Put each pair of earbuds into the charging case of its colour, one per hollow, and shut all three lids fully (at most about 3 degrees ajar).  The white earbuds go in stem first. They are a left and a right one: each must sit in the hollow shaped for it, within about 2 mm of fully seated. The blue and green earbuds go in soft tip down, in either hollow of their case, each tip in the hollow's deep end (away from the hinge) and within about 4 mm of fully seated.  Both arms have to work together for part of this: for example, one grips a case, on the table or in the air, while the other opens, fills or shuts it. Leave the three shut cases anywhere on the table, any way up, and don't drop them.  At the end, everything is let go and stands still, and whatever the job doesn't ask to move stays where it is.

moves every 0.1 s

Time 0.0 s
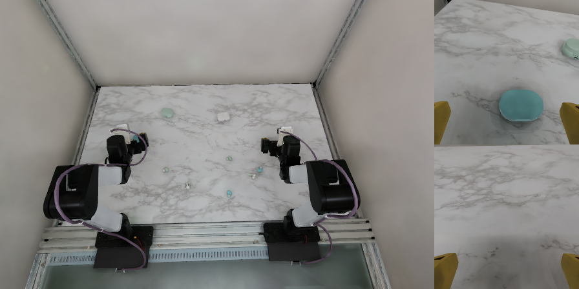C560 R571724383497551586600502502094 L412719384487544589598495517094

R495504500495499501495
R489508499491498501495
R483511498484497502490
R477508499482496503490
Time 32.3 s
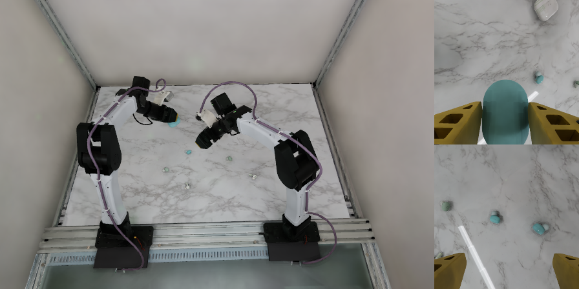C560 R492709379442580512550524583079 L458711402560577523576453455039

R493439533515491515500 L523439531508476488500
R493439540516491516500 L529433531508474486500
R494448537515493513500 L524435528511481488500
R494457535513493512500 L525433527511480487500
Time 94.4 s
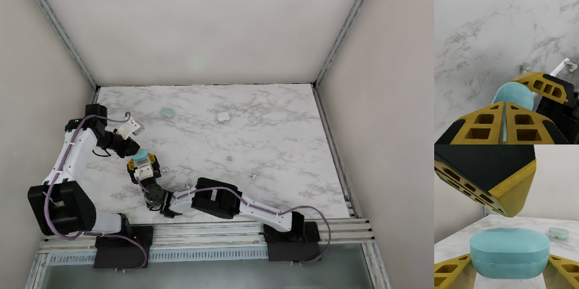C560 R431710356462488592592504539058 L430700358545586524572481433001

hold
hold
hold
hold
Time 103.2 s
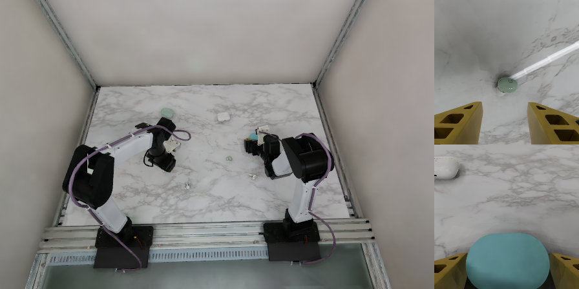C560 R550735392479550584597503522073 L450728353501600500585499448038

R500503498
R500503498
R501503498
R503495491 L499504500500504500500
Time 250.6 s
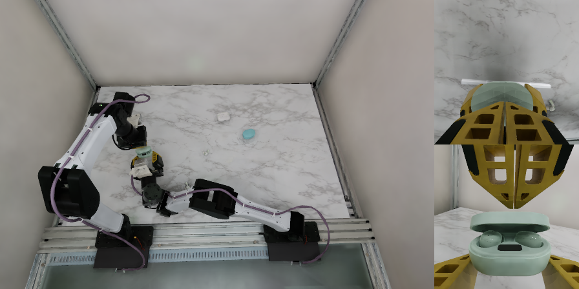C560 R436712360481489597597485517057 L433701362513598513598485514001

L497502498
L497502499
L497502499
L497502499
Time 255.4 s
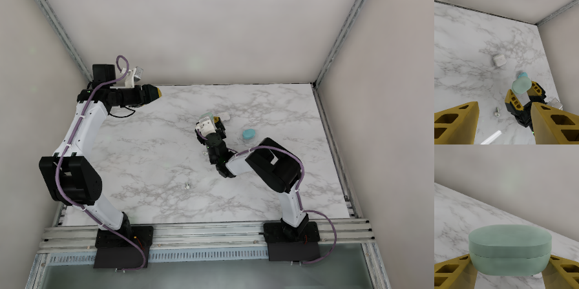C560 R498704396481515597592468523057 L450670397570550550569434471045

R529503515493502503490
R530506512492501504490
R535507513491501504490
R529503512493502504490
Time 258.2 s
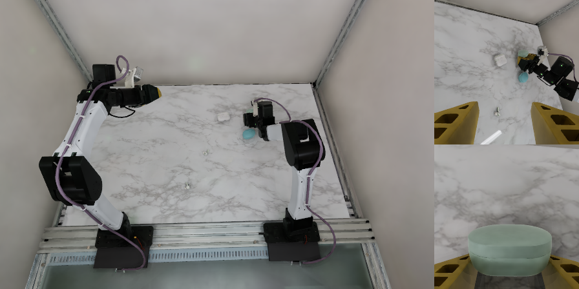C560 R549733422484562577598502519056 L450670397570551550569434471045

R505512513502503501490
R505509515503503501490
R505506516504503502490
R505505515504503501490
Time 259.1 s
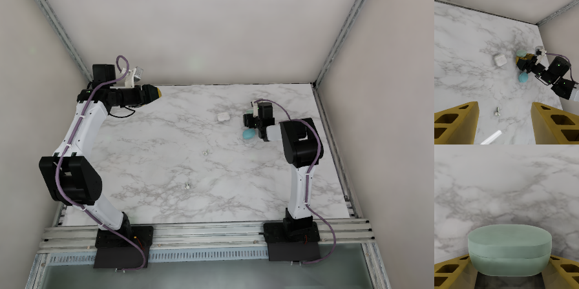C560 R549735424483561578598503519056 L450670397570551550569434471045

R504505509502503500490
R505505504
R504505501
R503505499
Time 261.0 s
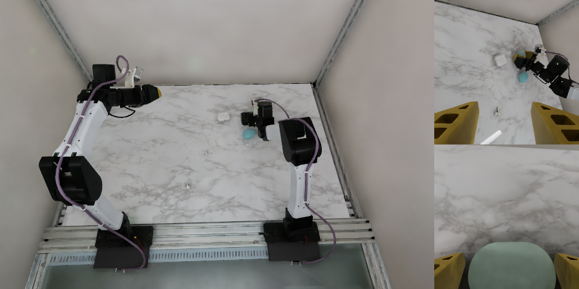C560 R550735427485558580599503517082 L450670397570551550569434471045

R503477478
R504464472
R494451480496499500500
R482438496496498501500
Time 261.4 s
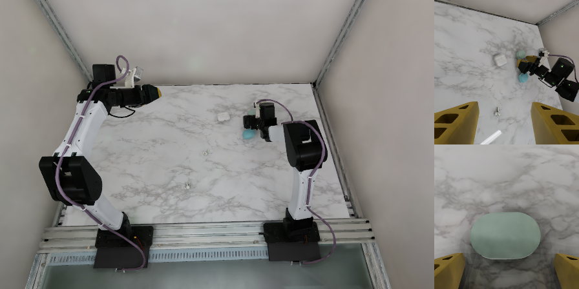C560 R552733419488566574599503514082 L450670397570551550569434471045

R469437510495496502500
R458438518495495502500
R452445515492494502500
R463464505492496501500
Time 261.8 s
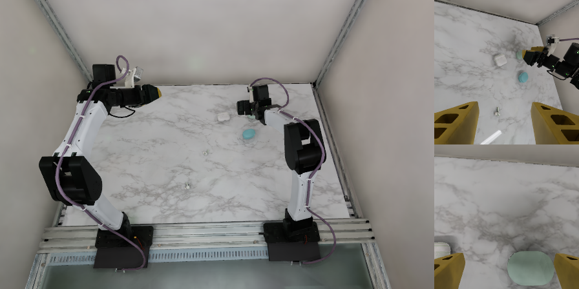C560 R544718426486569571599504516082 L450670397570551550569434471045

R464484497487496500500
R463500489482497498500
R455500490481496498500
R450500486482495497500
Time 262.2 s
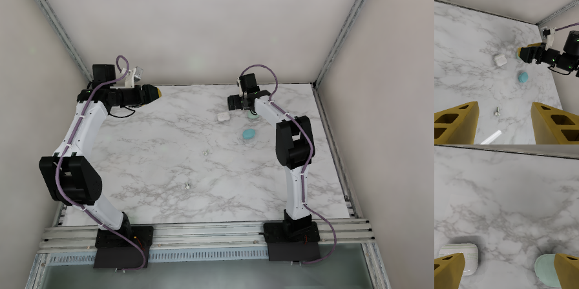C560 R531715427486580558598504518082 L450670397570551550569434471045

R452504481483495497500
R459510478483496496500
R471510479486498497500
R480512483490498498500
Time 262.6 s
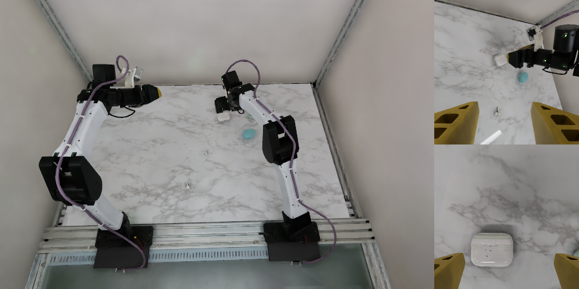C560 R519720423488589544598503521082 L450670397570551550569434471045

R487511487494499499500
R488508494
R485505497500498500500
R484503498
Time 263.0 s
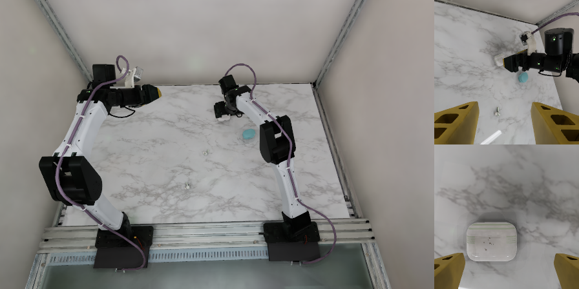C560 R519726420491592538598501519082 L450670397570551550569434471045

R483501499501497501500
R484500500501497502500
R486499501501498502500
R486497501502498502500
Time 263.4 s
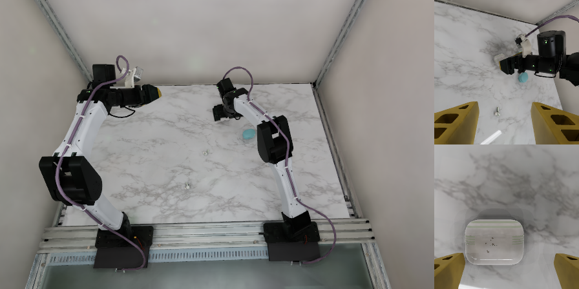C560 R518730419492593536598501520082 L450670397570551550569434471045

R484495502502497502500
R484492502503497503500
R485490502503497503500
R487489502503497503500
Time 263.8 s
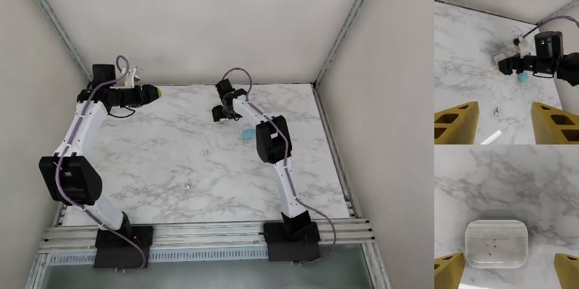C560 R517731419492593535598500520082 L450670397570551550569434471045

R487489502503497503500
R487489502503497503500
R487489502503497503500
R488489502503498503500
R490489503503498503500
R493489504503499503500
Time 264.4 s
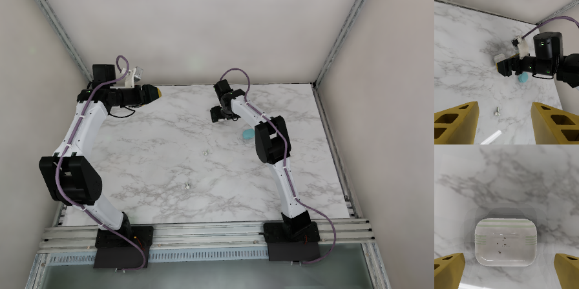C560 R515731419492593536598500521082 L450670397570551550569434471045

R496490505503499502500
R497491504503499502500
R498492503
R499494502
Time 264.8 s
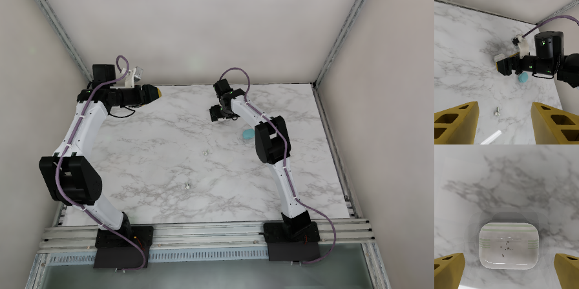C560 R514730420490592537598502522082 L450670397570551550569434471045

R500494501
R501495500
R501495499
R501496499
R501496499
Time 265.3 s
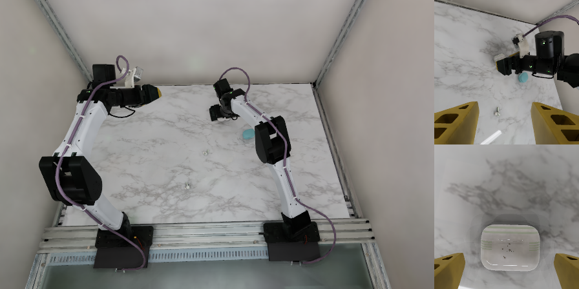C560 R514730420490592538598502522082 L449670397570551550569434471045

R502496499
R502498499
R502501498
R502503498
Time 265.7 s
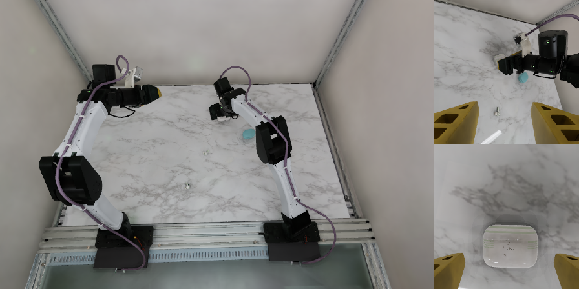C560 R514728420489591539598502522082 L449670397570551550569434471045

R502504498
R501503499
R501503499
R500502500
R500502500
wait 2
R500507500499502500500
R500512500
R501515500
R501518500499503500500
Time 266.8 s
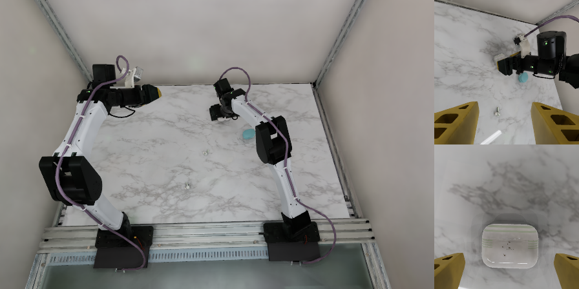C560 R514729420489592538597502522082 L449670397570551550569434471045

R501519501499503500500
R500518503499503500500
R500520504499503500500
R500523503498503500500
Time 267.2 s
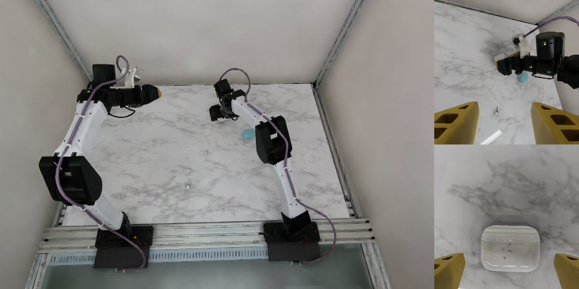C560 R514730420489591539597502522082 L449670397570551550569434471045

R500524503498503500500
R501524501498503499500
R501525500497503499500
R501525500497503499500
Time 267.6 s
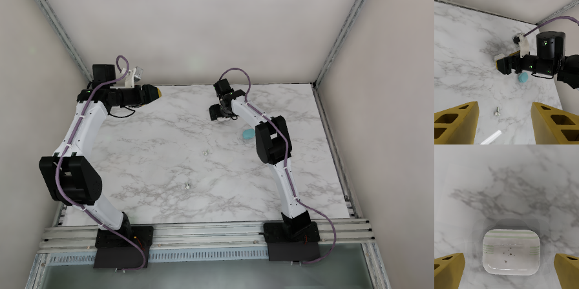C560 R514729421488591541597503522082 L449670397570551550569434471045

R502526499496503499500
R502526499496503499500
R502523499496503499500
R501514499
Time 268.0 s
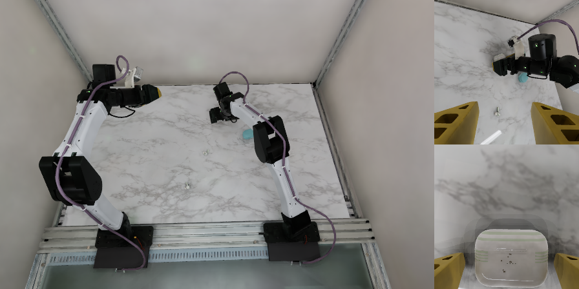C560 R514735420490592538598502521082 L449670397570551550569434471045

R500502501
hold
hold
hold
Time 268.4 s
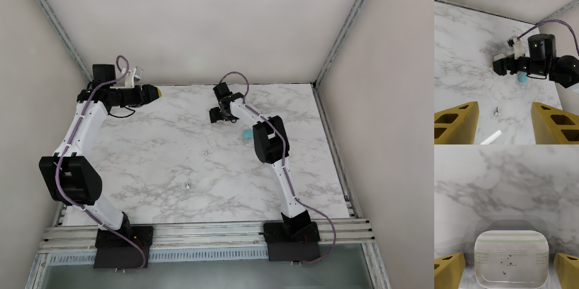C560 R514735420490592538598503520082 L449670397570551550569434471045

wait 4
R501501498
R501501497
R501501497
R502501497
R502501497
R502501497
R501501497
R501501497
R501502497
R502502497
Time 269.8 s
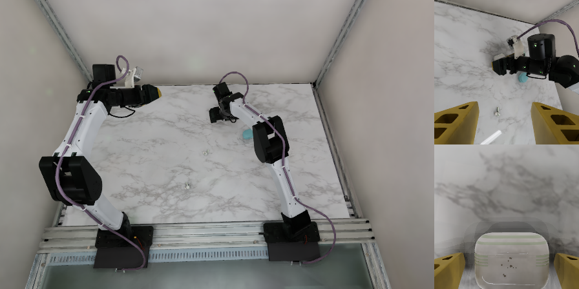C560 R514735421490592538598503519082 L449670397570551550569434471045

R502501497
R500501497
R500501496
R500501496
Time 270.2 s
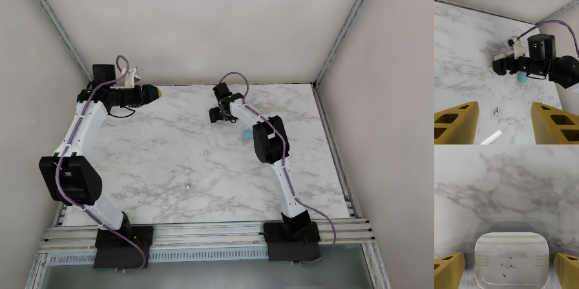C560 R514735421490592539598502519082 L449670397570551550569434471045

R501501497
R501501497
R501501497
R500500495
R501498495
R501499496
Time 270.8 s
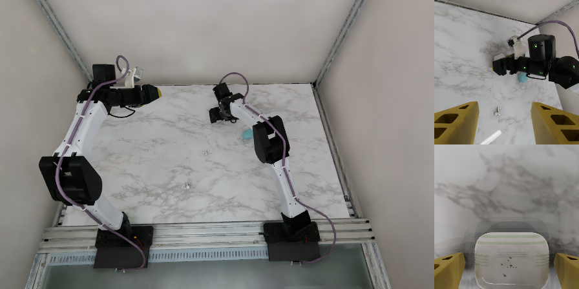C560 R514735421490591539598503519082 L449670397570551550569434471045

R502500497
R501500497
R501500496
R501500496
R502500497
R502500497
R502500497
R501500497
R501500497
R501500497
R501500497
R501500497
R501500497
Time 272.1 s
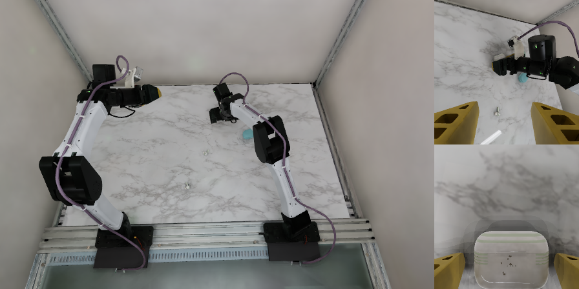C560 R514735421490591539598502519082 L449670397570551550569434471045

R501500498
hold
hold
hold
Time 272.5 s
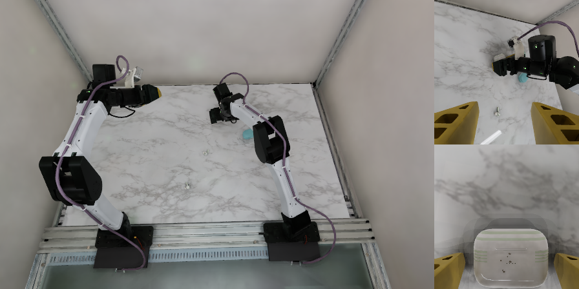C560 R514735420490592538598502519082 L449670397570551550569434471045

hold
hold
hold
R500500500501499500460
R500500500501499500460
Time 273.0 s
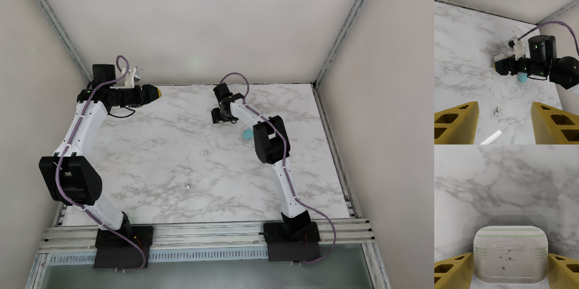C560 R514735419490592538598502519061 L449670397570551550569434471045

R499500502501500500460
R498500504502500500460
R498500504502500500460
R499500504502500500460
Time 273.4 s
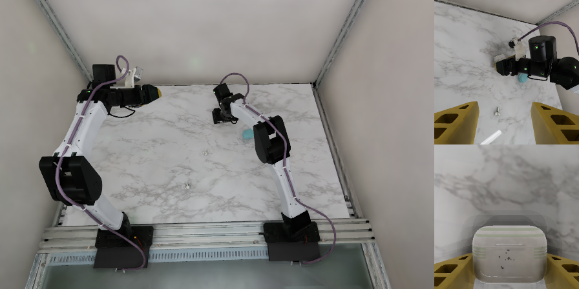C560 R514735419491592537598502519058 L449670397570551550569434471045

R499500505 L503501501
R499500504 L505501503
R498485505502499501490 L508502505
R497471505 L510503507
R487459508505495506490 L513503509
R477448512509490511490 L515501510
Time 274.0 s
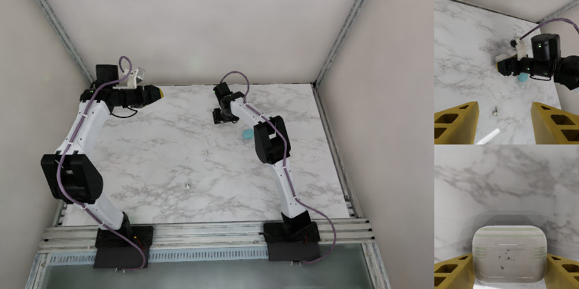C560 R515734417492594534598501520058 L451672397570552549569433473045

R475450516511490512490 L512498510
R470442519515488516490 L511497511503499501500
R464433523519485519490 L511496512504499501500
R468434524520488518490 L510497510504499501500
